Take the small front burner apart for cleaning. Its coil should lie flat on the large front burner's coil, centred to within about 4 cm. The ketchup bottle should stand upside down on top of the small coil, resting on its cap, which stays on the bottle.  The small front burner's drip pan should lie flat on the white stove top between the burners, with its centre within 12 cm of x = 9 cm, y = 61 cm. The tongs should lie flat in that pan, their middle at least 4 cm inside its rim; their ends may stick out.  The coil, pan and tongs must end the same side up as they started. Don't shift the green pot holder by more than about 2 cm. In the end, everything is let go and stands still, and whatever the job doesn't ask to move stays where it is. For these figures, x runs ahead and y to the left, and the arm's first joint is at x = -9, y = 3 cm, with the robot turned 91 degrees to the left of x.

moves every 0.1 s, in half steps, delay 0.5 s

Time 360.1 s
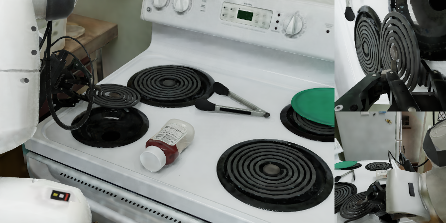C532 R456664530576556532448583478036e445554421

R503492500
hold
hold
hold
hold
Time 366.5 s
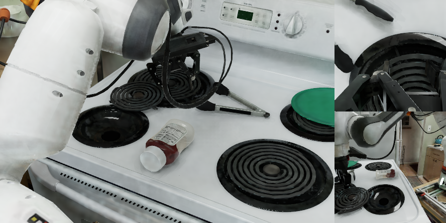C532 R511668540521598502404521481055e477567425

R498504514
R498504514
R498506511
R499504506
R500504503
R498506501
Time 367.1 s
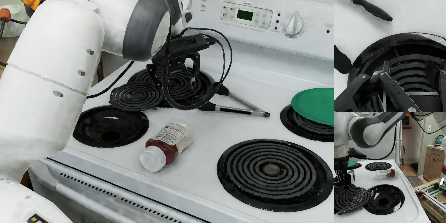C532 R510669540521598502404521481055e477567426

R500504500
R499504498
R499504498
R499504498
R499504498
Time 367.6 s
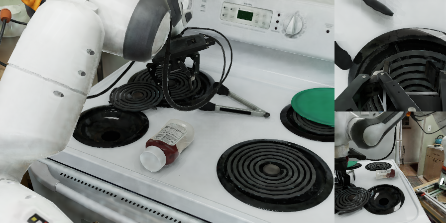C532 R510669542521598504404521481055e477568426

R499504498
R499504498
R499504498
R493500500
R488496501
R482496499
R475498496
R471498494
R468498491
R466498488
R466498485
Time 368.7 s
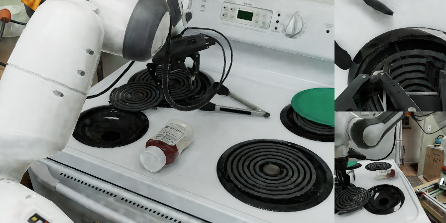C532 R510669542521598505404521481055e477568426

R464498482
R462498479
R460498477
R459498476
R458498474
